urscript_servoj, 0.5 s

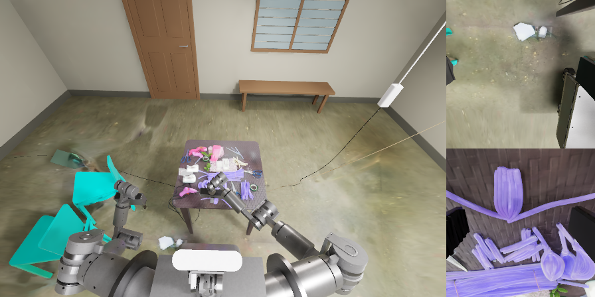R joints 157 -109 -115 -26 -2 88 -131, 535 24 71, 29 -3 -96, 10 100 0, 77. L joints 56 72 -86 -107 -14 140 -21, 426 533 120, 5 1 -100, -1 -100 -1, 96. Camera -127 -32 1306, 68 0 -73, 1 -100 2
servoj([2.7470, -1.8976, -2.0114, -0.4514, -0.0288, 1.5298, -2.2879]) # right
rq_move(50) # right
servoj([0.9727, 1.2644, -1.5026, -1.8762, -0.2397, 2.4428, -0.3663]) # left
rq_move(0) # left

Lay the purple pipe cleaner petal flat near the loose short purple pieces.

halt
